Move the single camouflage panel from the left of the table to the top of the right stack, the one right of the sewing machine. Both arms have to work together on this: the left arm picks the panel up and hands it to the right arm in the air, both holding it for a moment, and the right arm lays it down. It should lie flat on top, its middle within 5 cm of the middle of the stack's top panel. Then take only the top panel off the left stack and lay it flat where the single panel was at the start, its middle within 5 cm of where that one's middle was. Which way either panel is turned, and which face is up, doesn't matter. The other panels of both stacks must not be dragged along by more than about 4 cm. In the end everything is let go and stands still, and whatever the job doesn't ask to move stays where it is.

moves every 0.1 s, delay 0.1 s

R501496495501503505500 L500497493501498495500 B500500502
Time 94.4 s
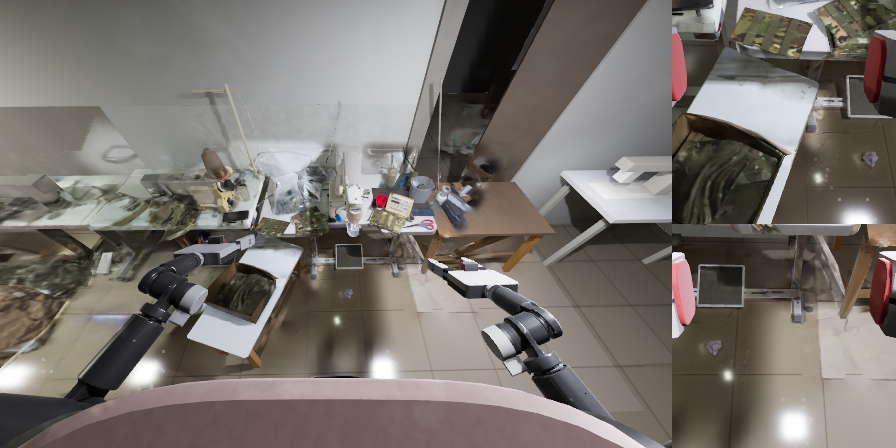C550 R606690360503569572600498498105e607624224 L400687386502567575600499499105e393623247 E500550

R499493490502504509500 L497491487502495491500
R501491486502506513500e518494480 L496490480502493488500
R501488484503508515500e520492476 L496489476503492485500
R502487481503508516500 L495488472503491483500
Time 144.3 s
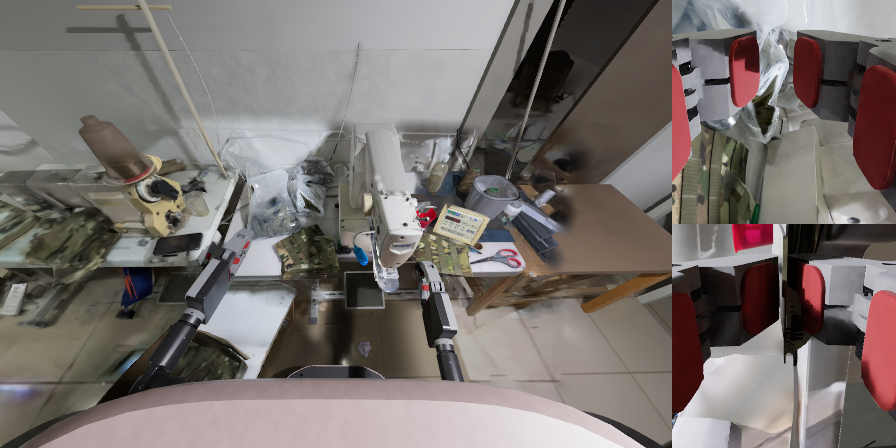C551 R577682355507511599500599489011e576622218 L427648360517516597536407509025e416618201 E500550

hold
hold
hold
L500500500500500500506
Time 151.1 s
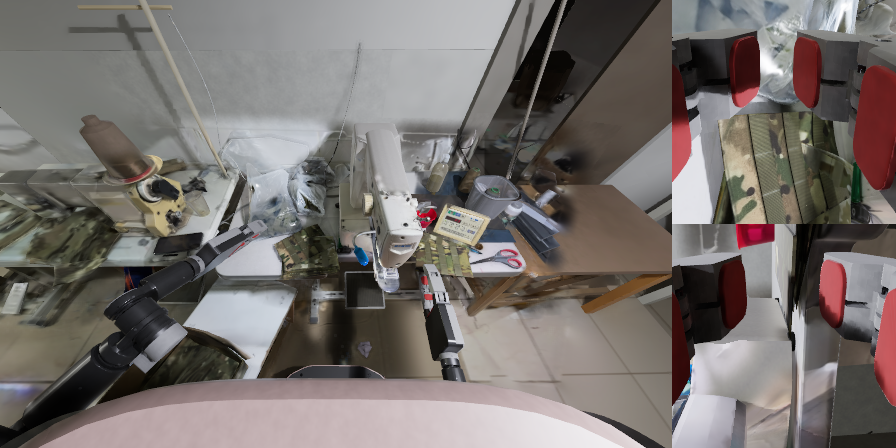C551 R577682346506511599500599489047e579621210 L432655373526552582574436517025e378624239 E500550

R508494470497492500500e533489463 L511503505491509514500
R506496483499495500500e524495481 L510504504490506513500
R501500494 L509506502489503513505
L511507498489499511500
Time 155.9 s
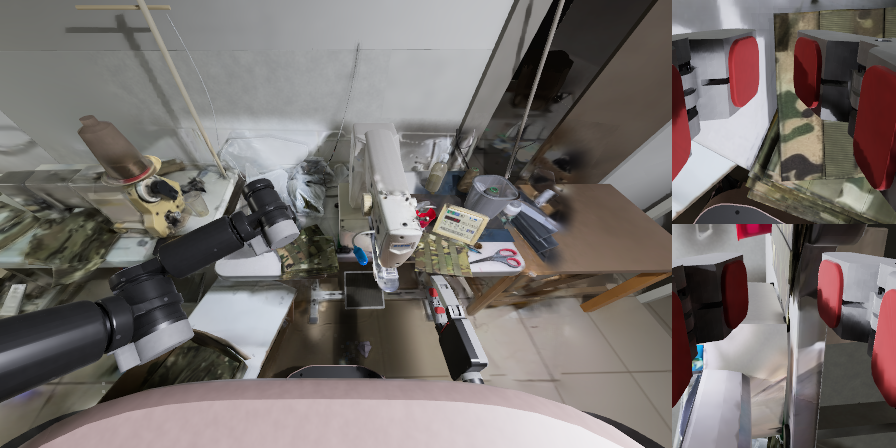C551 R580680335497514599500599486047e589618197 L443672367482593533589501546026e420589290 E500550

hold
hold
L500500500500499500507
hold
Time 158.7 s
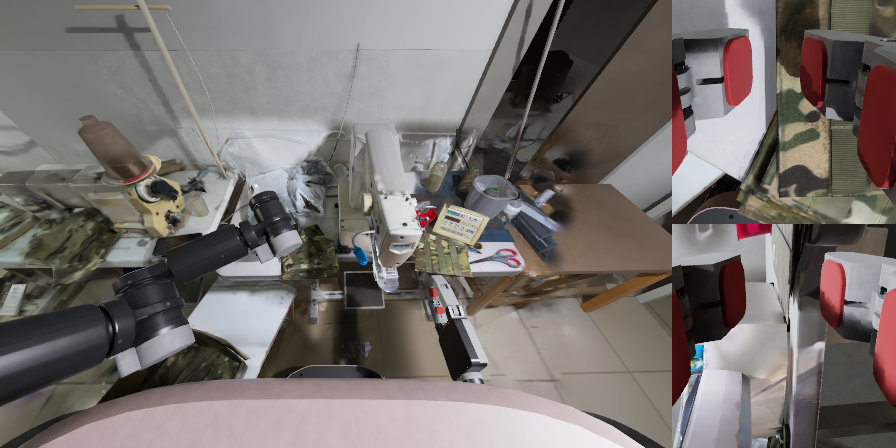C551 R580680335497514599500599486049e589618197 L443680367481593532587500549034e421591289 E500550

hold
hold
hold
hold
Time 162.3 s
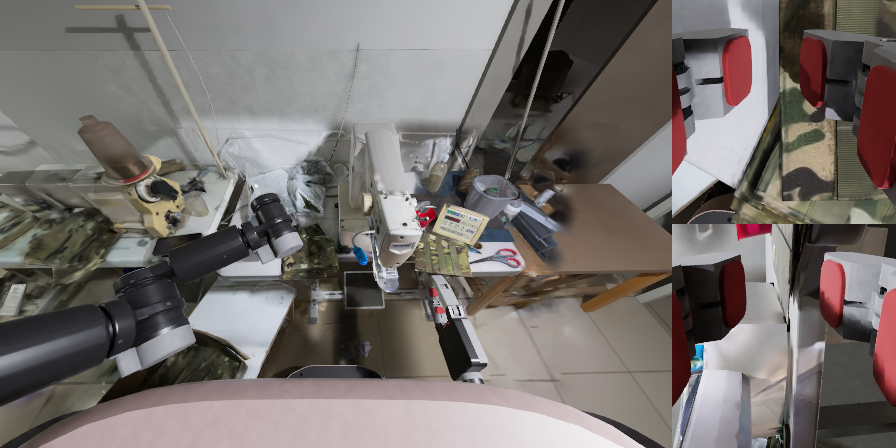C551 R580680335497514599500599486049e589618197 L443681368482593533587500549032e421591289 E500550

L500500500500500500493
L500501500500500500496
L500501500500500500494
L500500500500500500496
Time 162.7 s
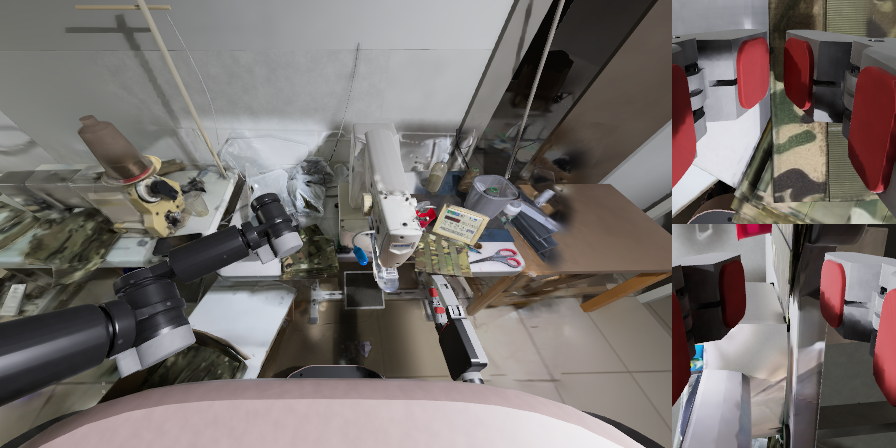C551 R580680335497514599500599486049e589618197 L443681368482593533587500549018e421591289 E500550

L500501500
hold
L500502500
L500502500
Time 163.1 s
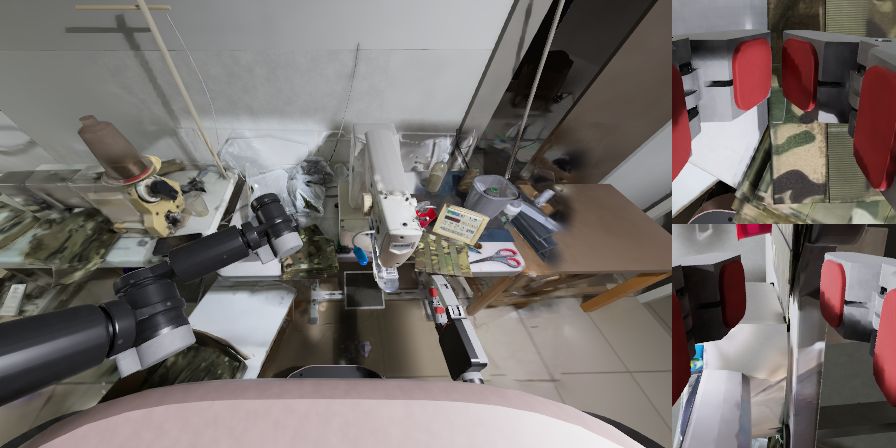C551 R580680335497514599500599486049e589618197 L443682368482593533587500549012e421591289 E500550

L500502500
L500502500500500500496
hold
L499501500500500500505
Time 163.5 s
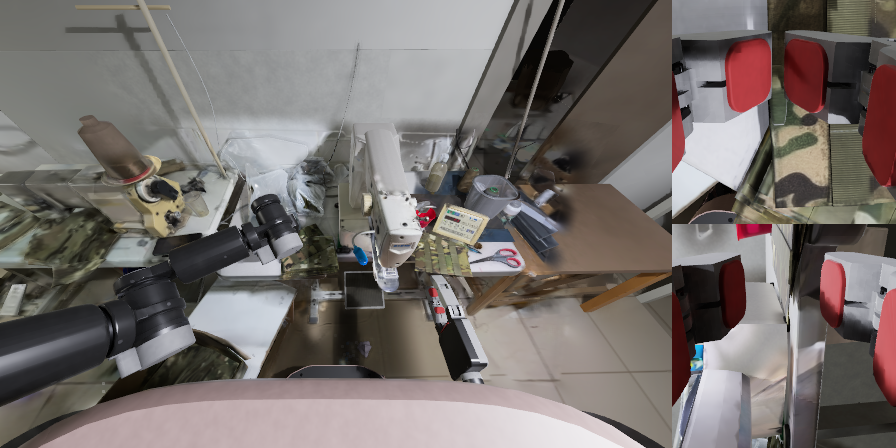C551 R580680335497514599500599486049e589618197 L443682368481593533587500549004e421591289 E500550

L500501500500500500506
hold
L500500500500500500506
L500500500500500500506
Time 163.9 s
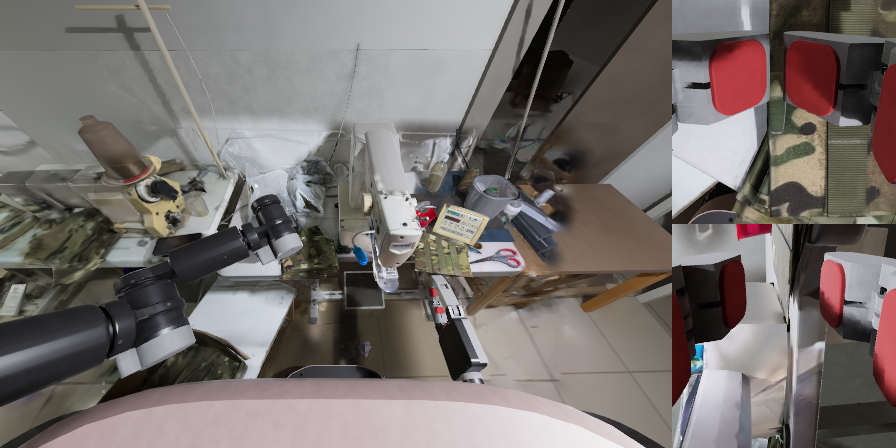C551 R580680335497514599500599486048e589618197 L443683368481593532587501549003e421591289 E500550

L500500500500500500505
L499500500500500500506
L499500500500500500505
L500500500500500500506
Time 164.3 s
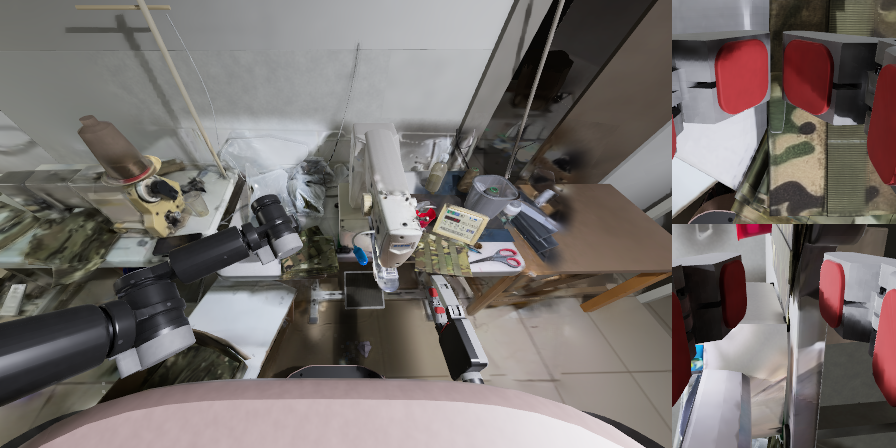C551 R580680335497514599500599486048e589618197 L443683368482593533587500549003e421591289 E500550

L500501500500500500506
L500500500500500500506
L500500500500500500506
L500500500500500500506
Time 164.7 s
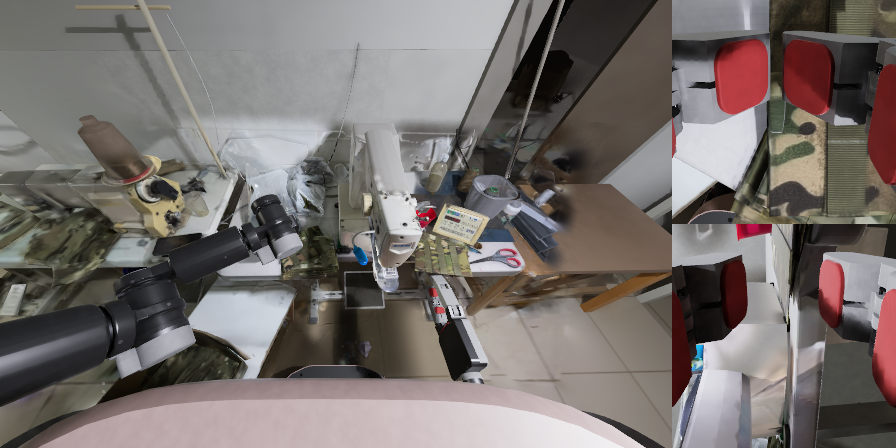C551 R580680335497514599500599486047e589618197 L443683368482593533587500549003e421591289 E500550

L500500500500500500506
L500500500500500500506
L500500500500500500506
L500500500500500500506
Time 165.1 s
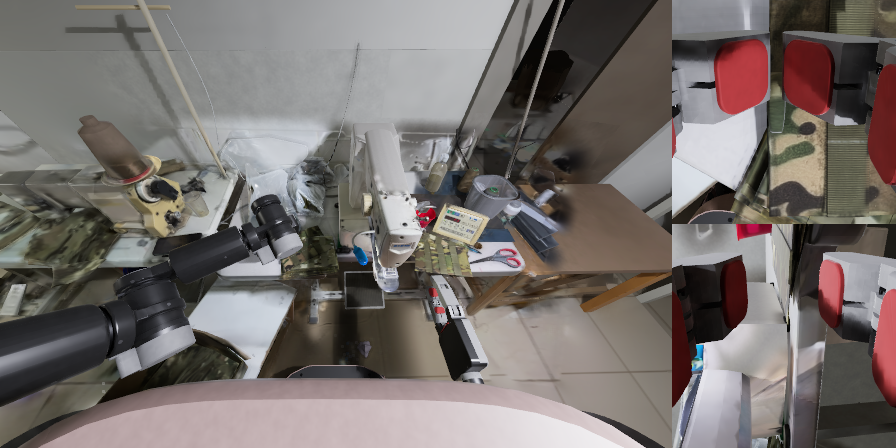C551 R580680335497514599500599486048e589618197 L443683368482593533587500549003e421591289 E500550

L500500500500500500506
L500500500500500500506
L499500500500500500506
L499492500500500500506
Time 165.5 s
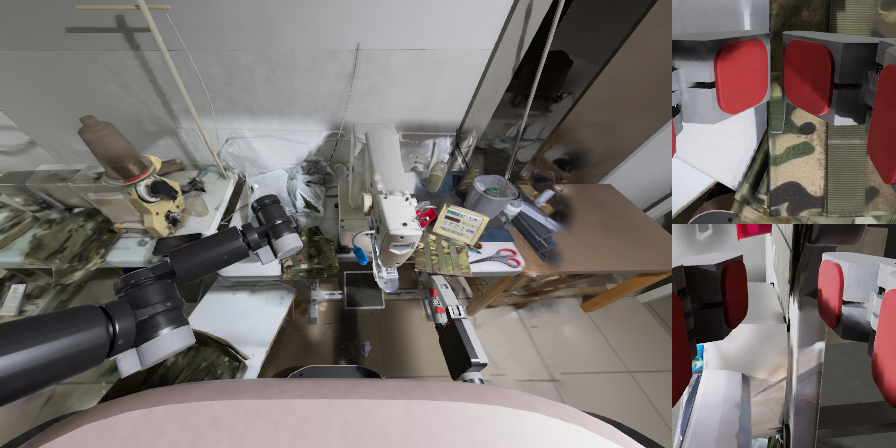C551 R580680335497514599500599486047e589618197 L443683368482593532587500549003e421591289 E500550

L500483500500500500506
L500480500500500500506
L500480500500500500506
L500489500500500500506
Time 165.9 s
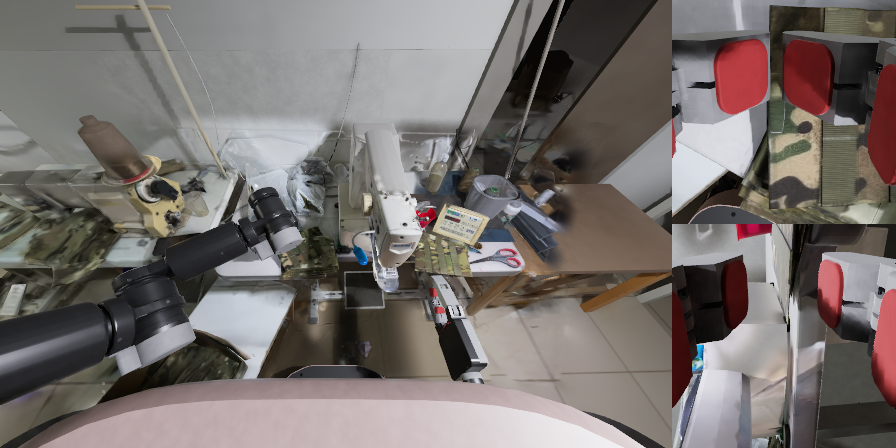C551 R580680335497514599500599486047e589618197 L443678367481593532587501549003e421590290 E500550

L500497501501500500506
L500500500500500500506
L500500499500500500506
L499500500500500500506
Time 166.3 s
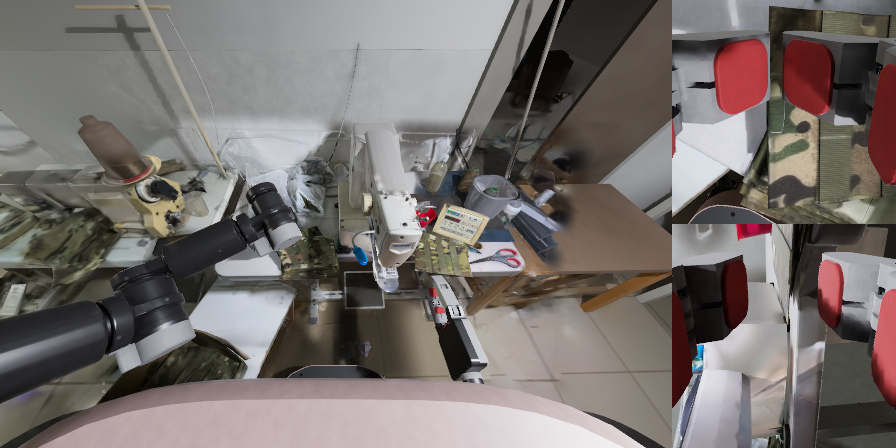C551 R580680335497514599500599486048e589618197 L443675367481593532587500549003e421589290 E500550

L500501500500500500506
L500500500500500500506
L500500500500500500506
L500499500500500500506
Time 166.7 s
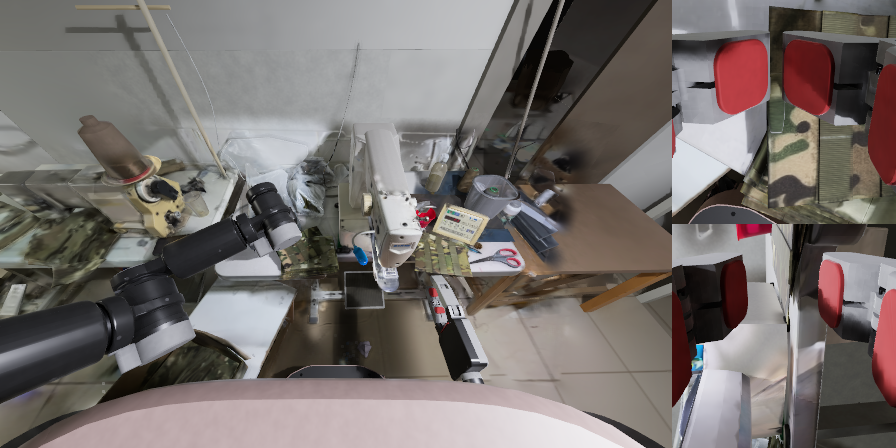C551 R580680335497514599500599486048e589618197 L443675367481593532587500549003e421589290 E500550

L500500500500500500506
L500500500500500500506
L500500500500500500506
L500500500500500500506
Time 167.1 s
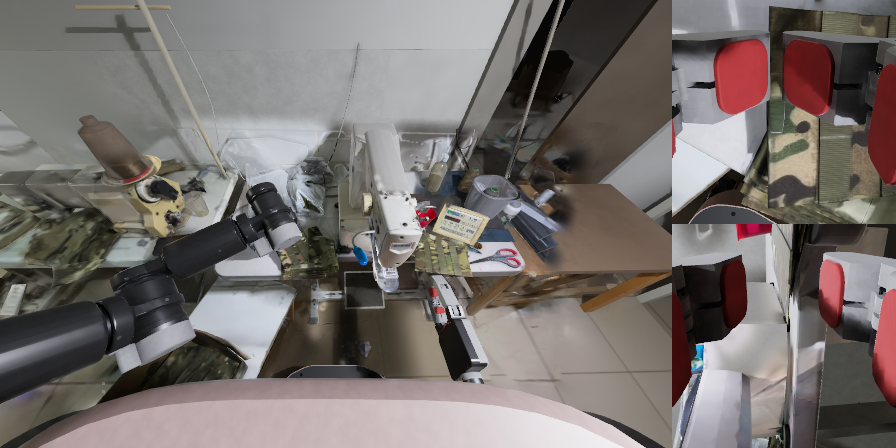C551 R580680335497514599500599486049e589618197 L443675367481593532587501549003e421589290 E500550

L500500500500500500506
L500500500500500500506
L499500500500500500506
L500500500500500500506
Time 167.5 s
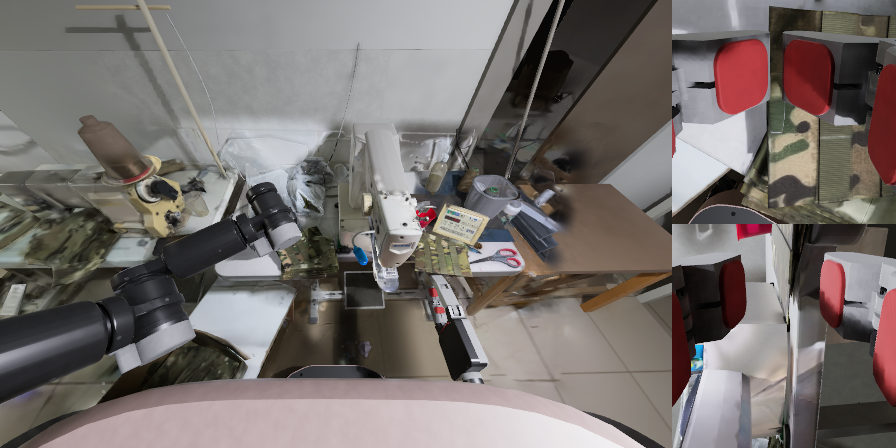C551 R580680335497514599500599486049e589618197 L443675367481593532587501549003e421589290 E500550

L500500500500500500506
L499500500500500500506
L500500500500500500506
L500500500500500500506
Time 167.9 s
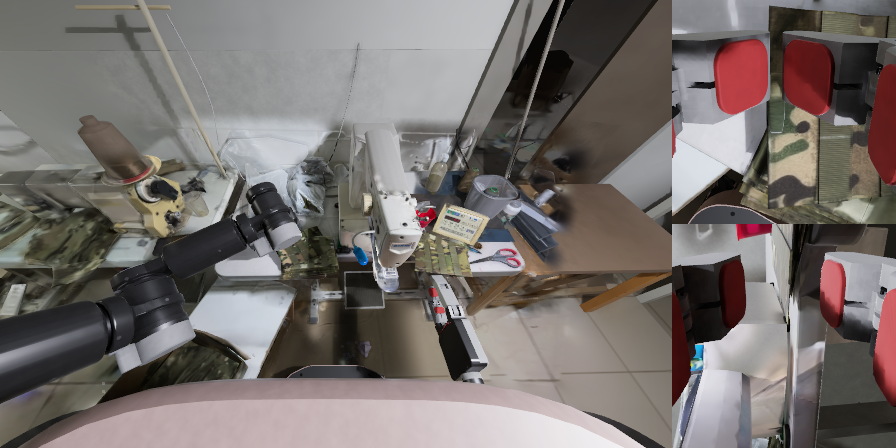C551 R580680335497514599500599486050e589618197 L443674367482593533587500549003e421589290 E500550

L500500500500500500506
L500500500500500500506
L500500500500500500506
L500501500500500500506
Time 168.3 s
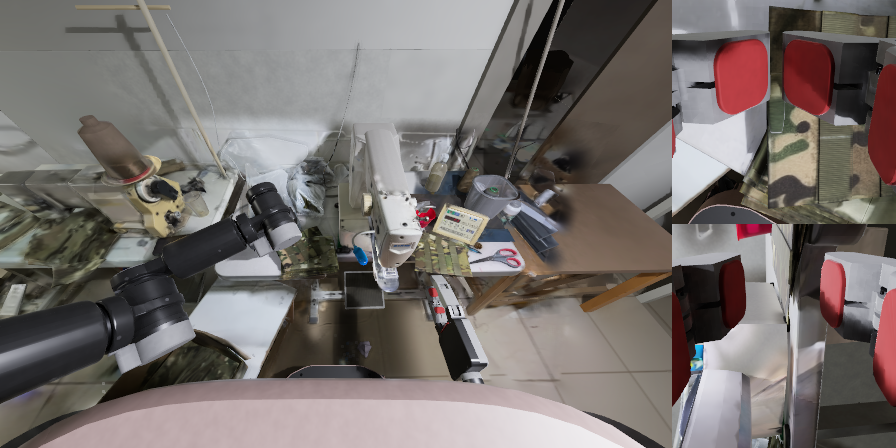C551 R580680335497514599500599486050e589618197 L443675367481593533587500549003e421589290 E500550

L500501500500500500506
L500500500500500500506
L500500500500500500506
L500500500500500500506
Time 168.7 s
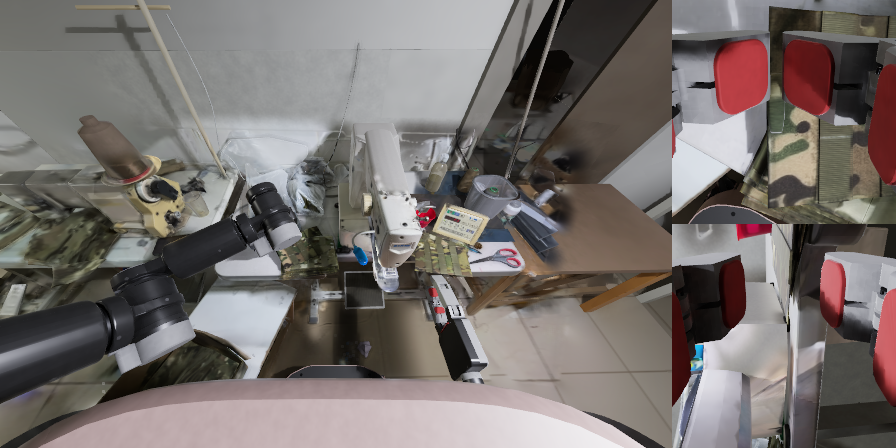C551 R580680335497514599500599486049e589618197 L443675367481593532587500549003e421589290 E500550

L500500500500500500506
L500500500500500500506
L500500500500500500506
L500500500500500500506
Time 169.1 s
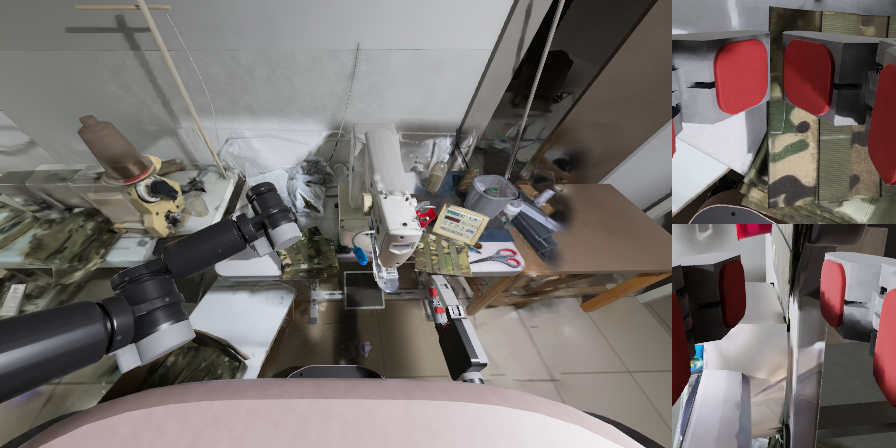C551 R580680335497514599500599486049e589618197 L443675367481593532587500549003e421589290 E500550

L500500500500500500506
L500500500500500500506
L499500500500500500506
L500500500500500500506
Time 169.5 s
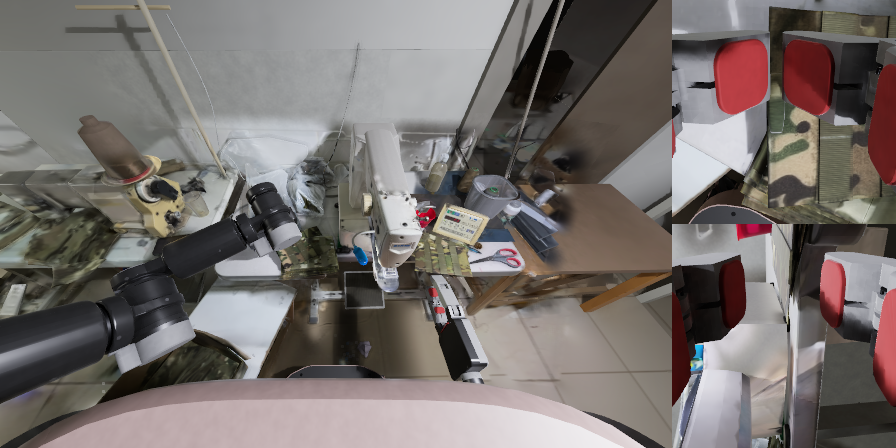C551 R580680335497514599500599486049e589618197 L443675367481593532587501549003e421589290 E500550

L500500500500500500506
L500500500500500500506
L500500500500500500506
L500500500500500500506
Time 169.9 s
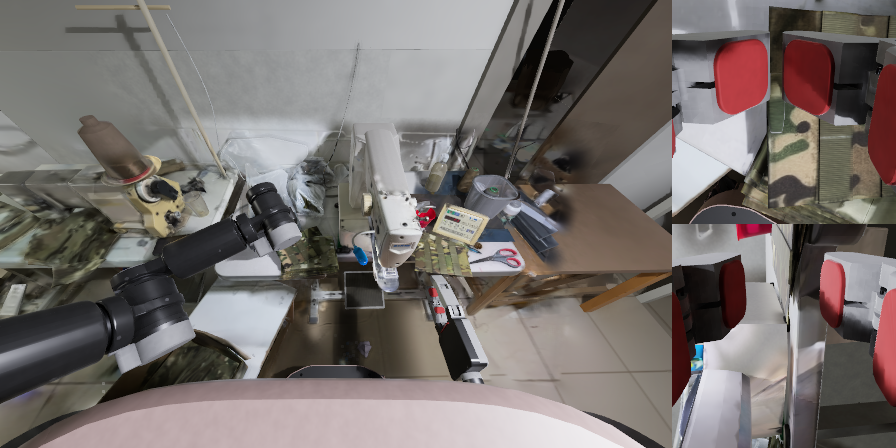C551 R580680335497514599500599486048e589618197 L442675367481593532587501549003e421589290 E500550

L500500500500500500506
L500500499500500500506
L499500499500500500506
L500500500500500500506
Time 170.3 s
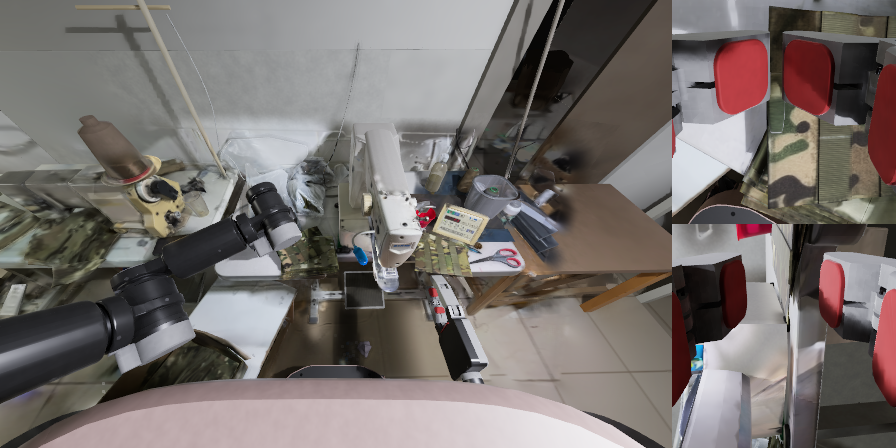C551 R580680335497514599500599486048e589618197 L443674367482593533587500549003e421589290 E500550

L500501500500500500506
L500500500500500500506
L500500500500500500506
L500500500500500500506
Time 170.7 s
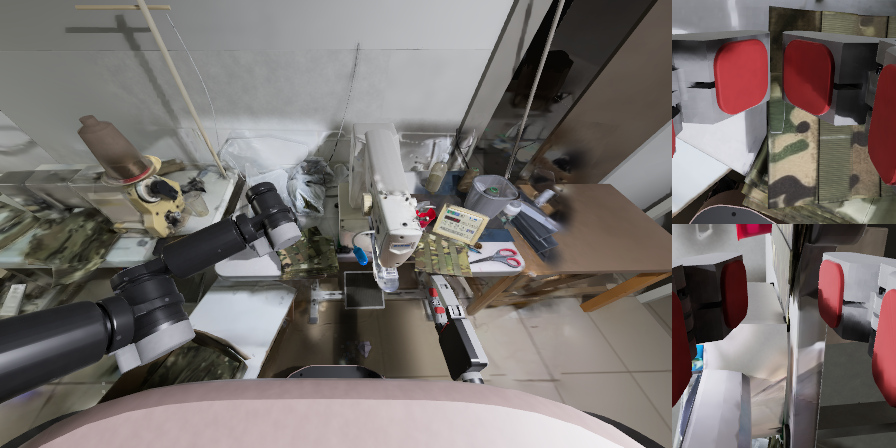C551 R580680335497514599500599486047e589618197 L442674367481593532587501549003e421589290 E500550

L499500500500500500506
L500500500500500500506
L501500500500500500506
L500500500500500500506
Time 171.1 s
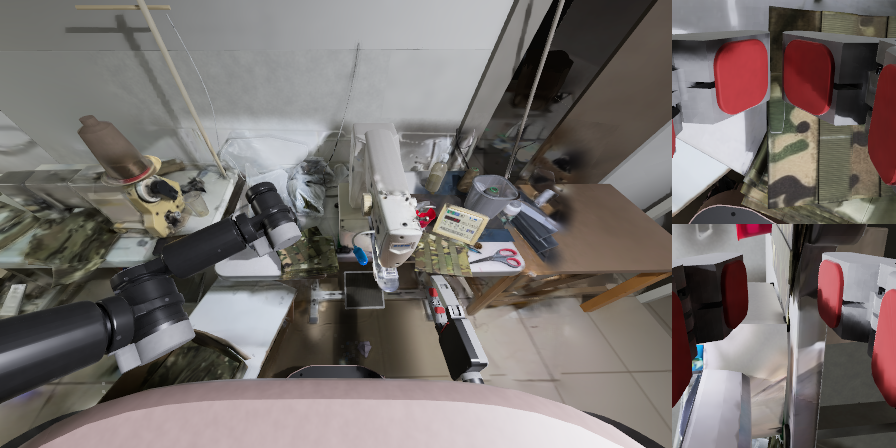C551 R580680335497514599500599486047e589618197 L442674367481593533587501549003e421589290 E500550

L499501500500500500506
L500500500500500500506
L500500500500500500506
L500500500500500500506
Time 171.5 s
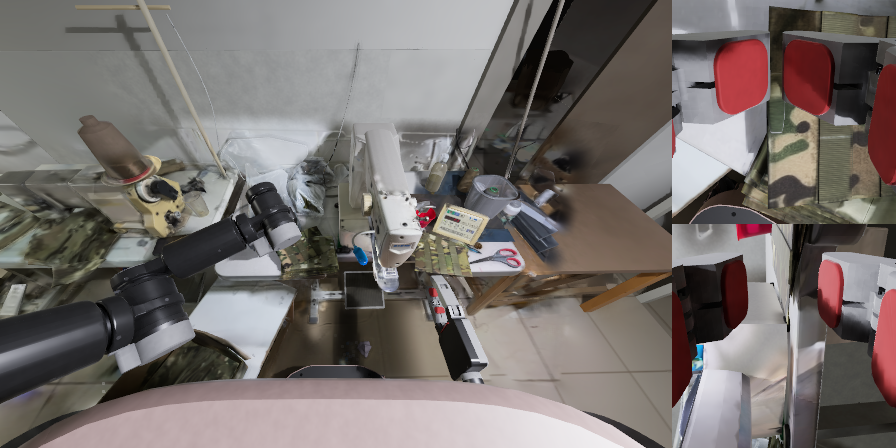C551 R580680335497514599500599486048e589618197 L442674367481593532587501549003e421589290 E500550

L500501500500500500506
L500500500500500500506
L500500500500500500506
L500500500500500500506
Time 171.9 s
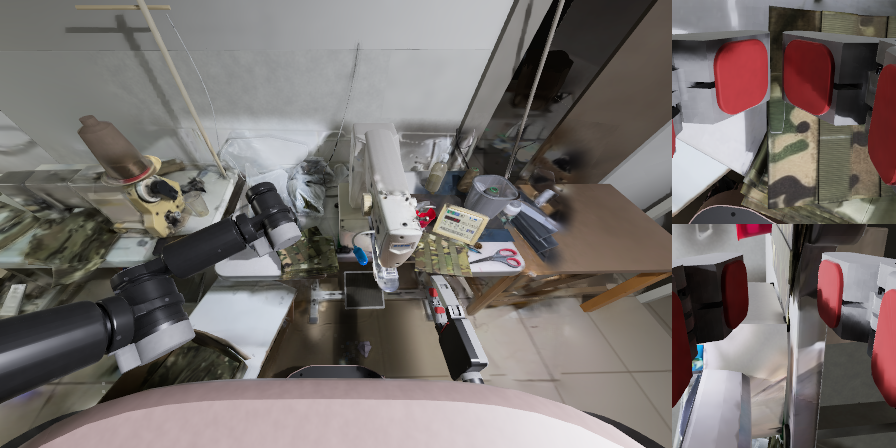C551 R580680335497514599500599486047e589618197 L442674368481593533587500549003e421589290 E500550

L499500500500500500506
L500500500500500500506
L501500500500500500506
L500500500500500500506
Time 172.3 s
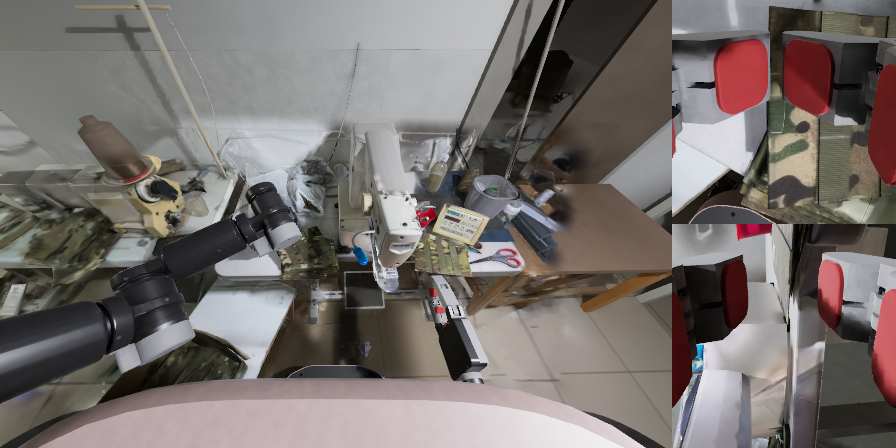C551 R580680335497514599500599486048e589618197 L442674368481593533587500549003e421589290 E500550

L499500500500500500506
L500500500500499500506
L500500500500500500506
L500500500500500500506
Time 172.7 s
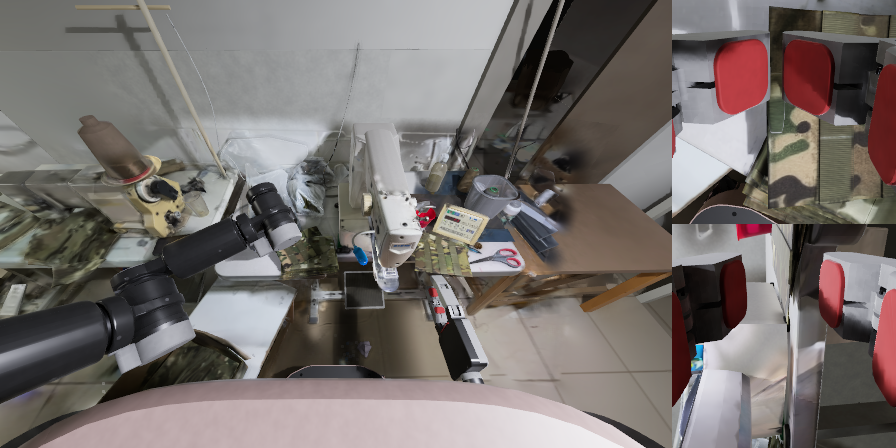C551 R580680335497514599500599486048e589618197 L442675367481593532587501549003e421589290 E500550

L500501500500500500506
L500500500500500500506
L500500500500500500506
L500500500500500500506
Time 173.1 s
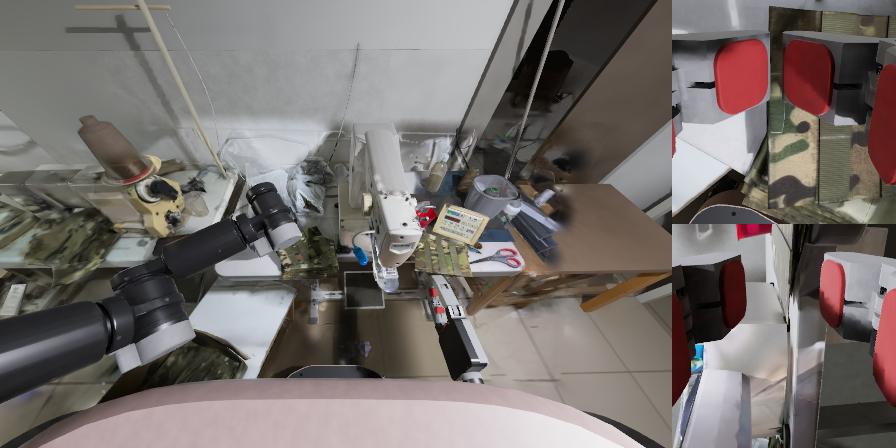C551 R580680335497514599500599486049e589618197 L442675367481593532587501549003e421589290 E500550

L499500500500500500506
L500500500500500500506
L500500500500500500506
L500500500500500500506
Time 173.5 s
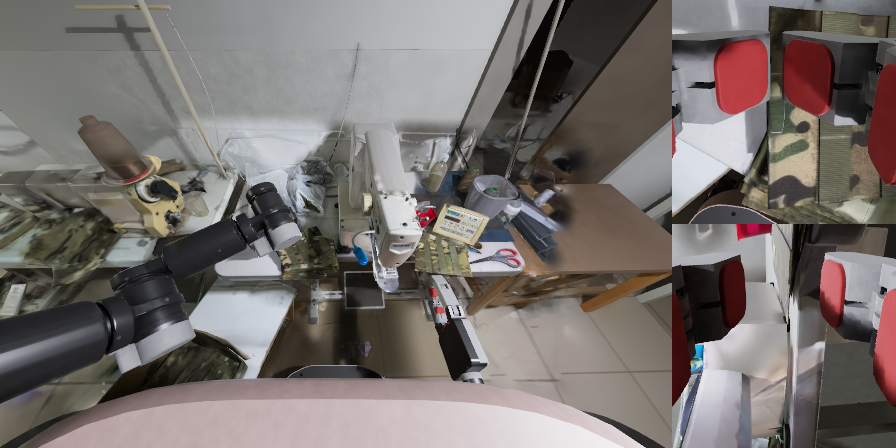C551 R580680335497514599500599486049e589618197 L442675367481593532587501549003e421589290 E500550

L500500500500500500506
L499500500500500500506
L500500500500500500506
L500500500500500500506
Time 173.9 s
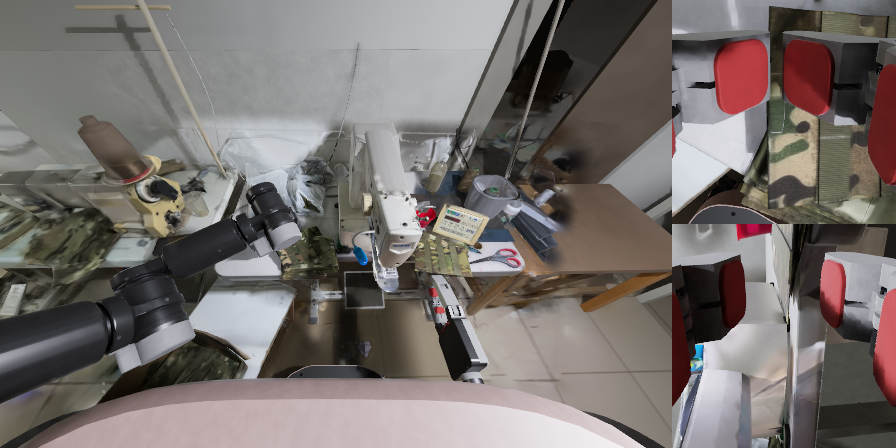C551 R580680335497514599500599486049e589618197 L443675367481593532587500549003e421589290 E500550

L500500500500500500506
L495498499500504500506
L489495498500508500506
L482494497500511500506
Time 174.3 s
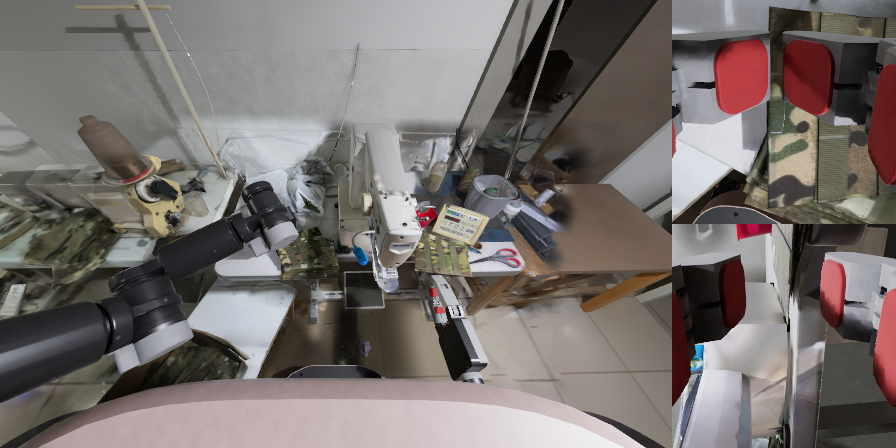C551 R580680335497514599500599486049e589618197 L442673367483593533589500545003e418591290 E500550

L479494498500513500506
L473496498500512500506
L468497498500511500506
L465499498500510500506
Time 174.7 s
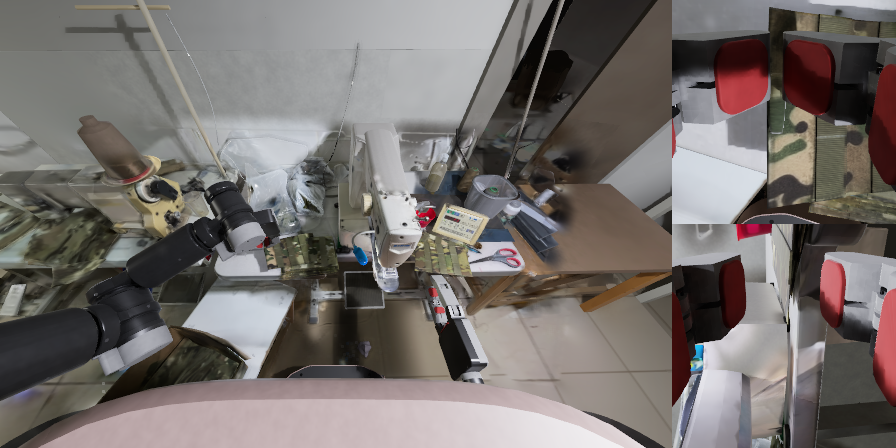C551 R580680335497514599500599486049e589618197 L432671367490593536596500527003e404597289 E500550

L462501498500508500506
L462502498500507500506e469510488
L463502499500507500506e471508488
L464505499500506500506
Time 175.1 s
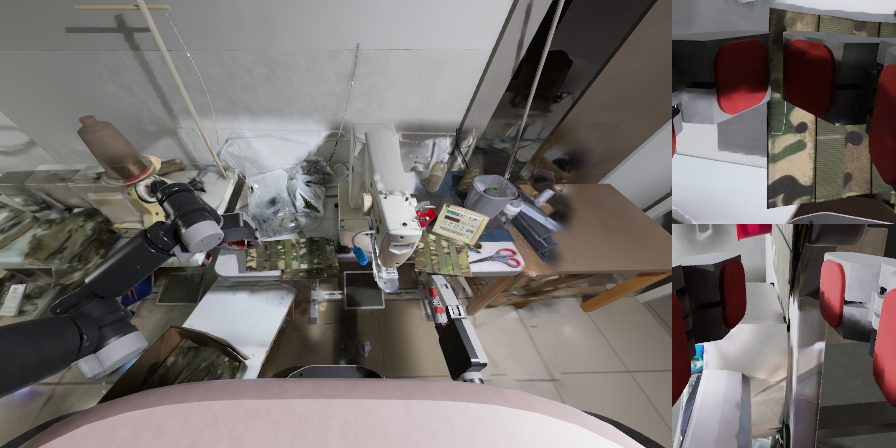C551 R580680335497514599500599486048e589618197 L417671366495593537599500514003e389602285 E500550

L465507500500504500506
L468510500500503500506
L470511500500502500506
L471512500500501500506
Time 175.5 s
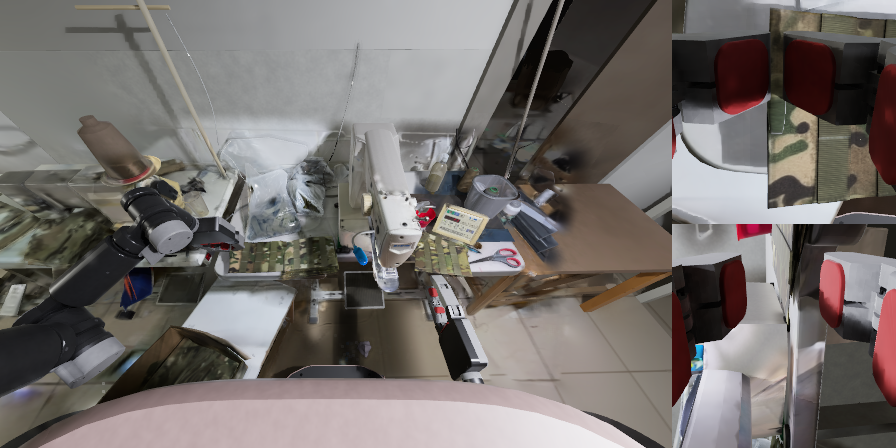C551 R580680335497514599500599486048e589618197 L403674366497593537600500507003e378603280 E500550

L474512500500501500506
L478513500499501500506
L482513500499500500506
L488512500500500500506
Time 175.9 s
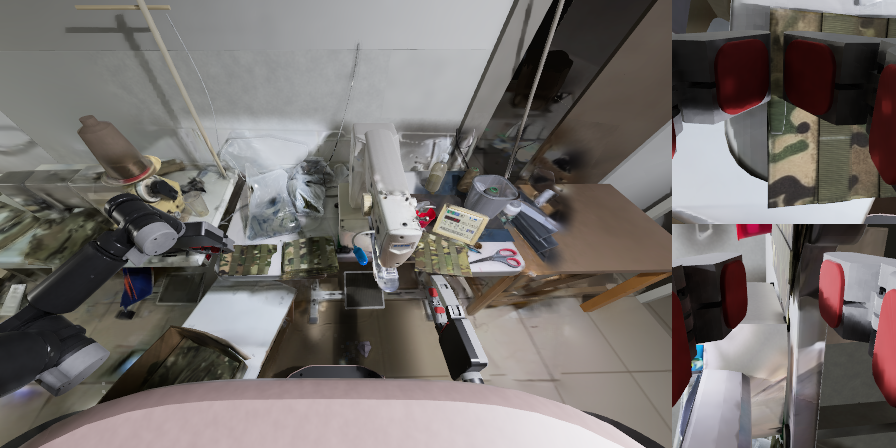C551 R580680335497514599500599486047e589618197 L393679367498593537600500505003e372604276 E500550

L492512499500500501506
L495511499500500500506
L496509500500500500506
L497505500500500500506
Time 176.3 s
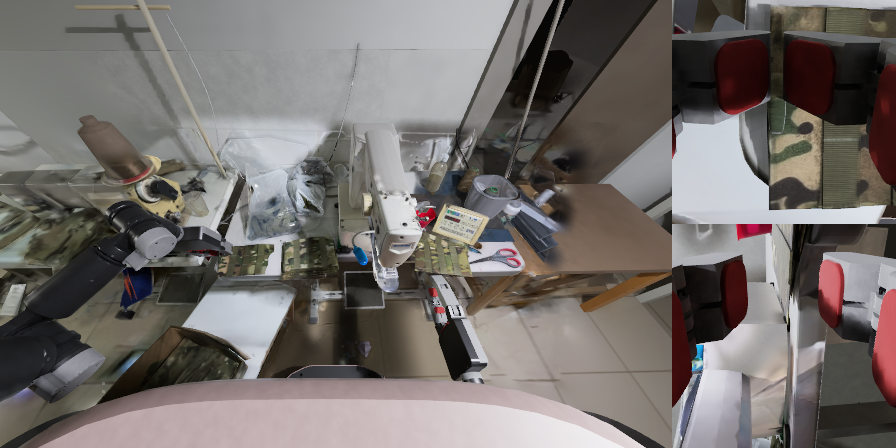C551 R580680335497514599500599486048e589618197 L390684366498593537600500505003e370605274 E500550

L500501499500500500506
L500500500500500500506
L500500500500500500506
L500500500500500500506
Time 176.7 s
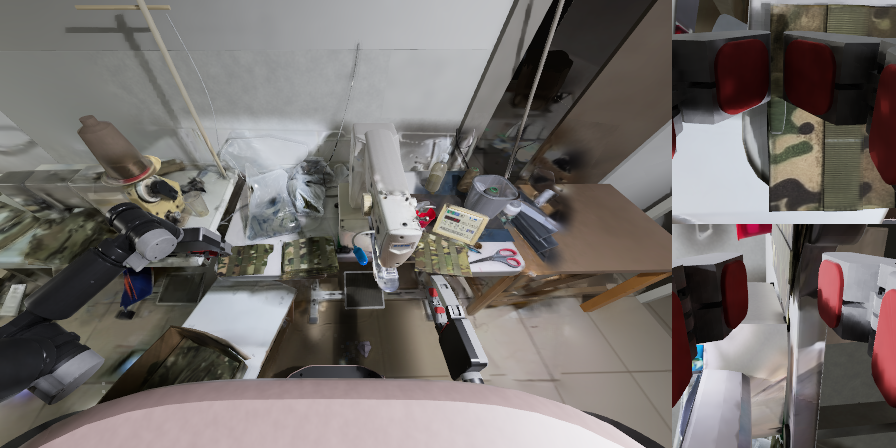C551 R580680335497514599500599486048e589618197 L390685366498593537600500505003e370605274 E500550

L500500500500500500506
L500500500500500500506
L501500500500500500506
L500500500500500500506
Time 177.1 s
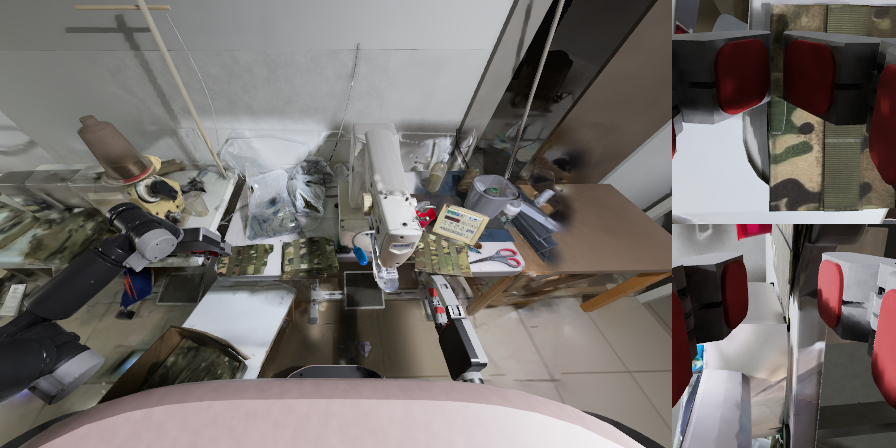C551 R580680335497514599500599486048e589618197 L390685366498593537600500505003e370605274 E500550

L500500500500500500506
L500500500500500500506
L500501500500500500506
L500500500500500500506
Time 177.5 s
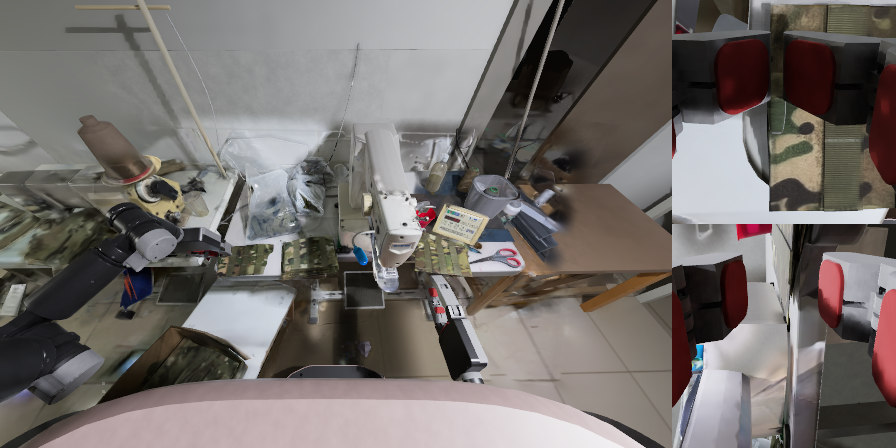C551 R580680335497514599500599486048e589618197 L390685366498593537600500505003e370605274 E500550

L500500500500500500506
L500500500500500500506
L500500500500500500506
L500500500500500500506
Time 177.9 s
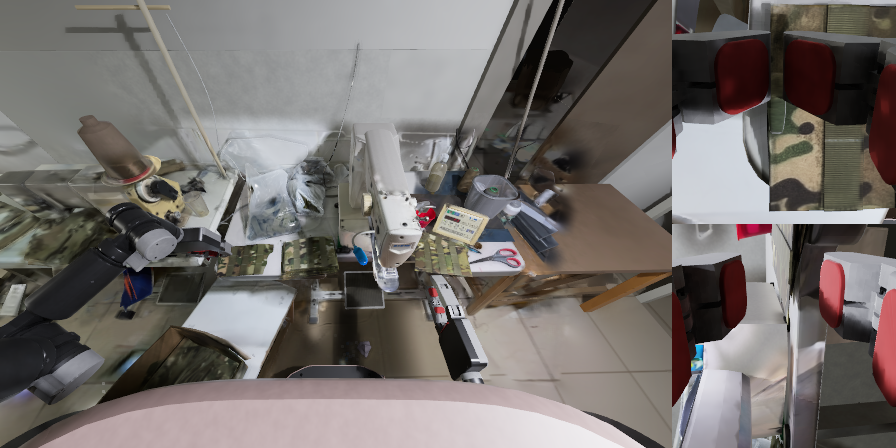C551 R580680335497514599500599486049e589618197 L389685366498593537600500505003e370605274 E500550

L500500500500500500506
L500500500500500500506
L500500500500500500506
L500500500500500500506
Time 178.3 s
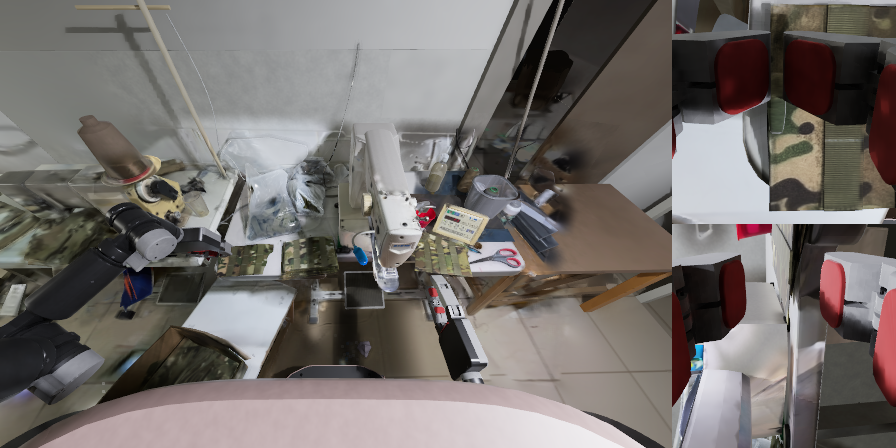C551 R580680335497514599500599486049e589618197 L389685366498593537600500505003e370605274 E500550

L500500500500500500506
L500500500500500500506
L500501500500500500506
L500501500500500500506
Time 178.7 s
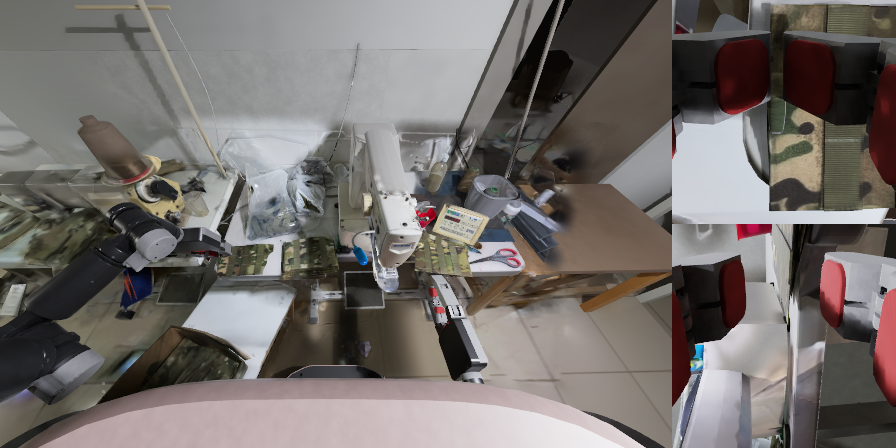C551 R580680335497514599500599486049e589618197 L389685366498593537600500505003e370605274 E500550

L500500499500500500506
L500500500500500500506
L500500500500500500506
L500500500500500500506
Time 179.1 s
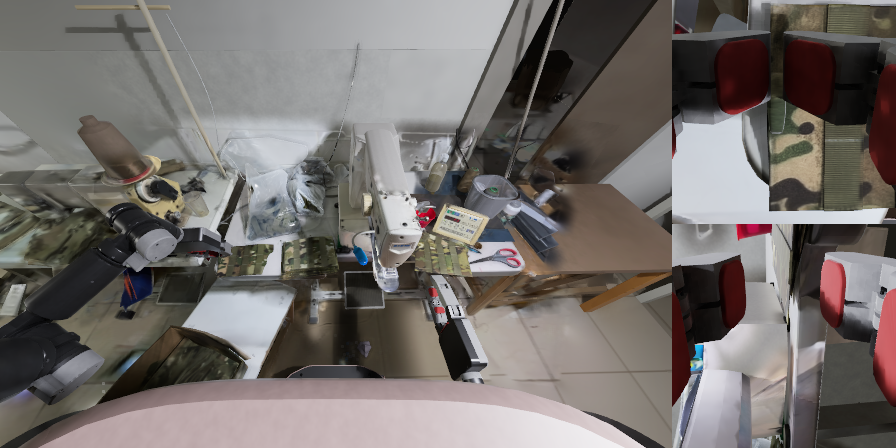C551 R580680335497514599500599486050e589618197 L390685366498593537600500505003e370605274 E500550

L500500500500500500506
L500500500500500500506
L500500500500500500506
L500500500500500500506
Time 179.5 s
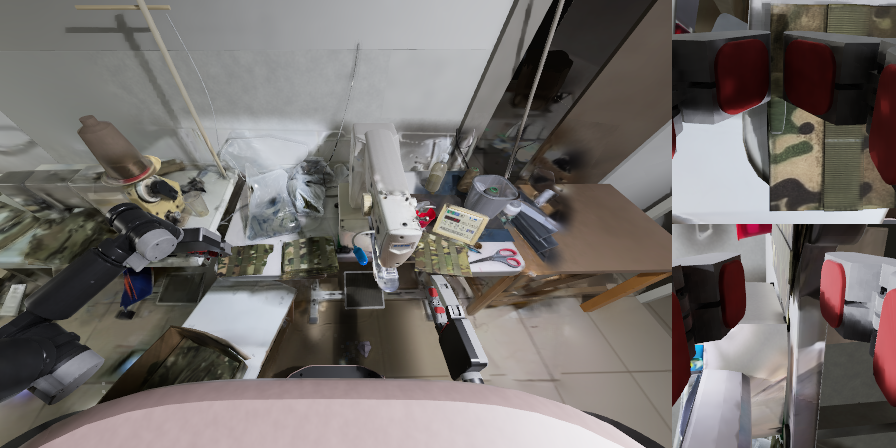C551 R580680335497514599500599486049e589618197 L390685366498593537600500505003e370605274 E500550

L500500500500500500506
L500500500500500500506
L500500500500500500506
L500500500500500500506
